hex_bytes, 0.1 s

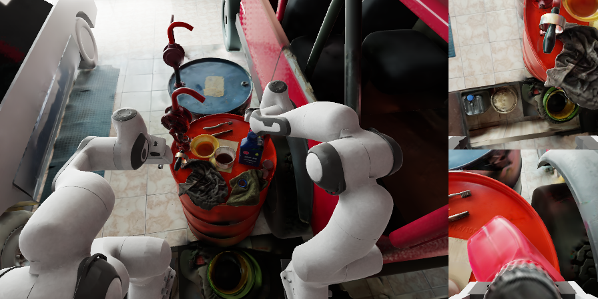R 209 879 759, 1 98 21, 100 0 -2, 43. L -275 805 476, 0 100 -1, 100 0 0, 78. Camera 1101, 1 82 57, 100 -2 0

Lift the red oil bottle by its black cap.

7F18378067DA7FD8B0FFF800800800800800800000
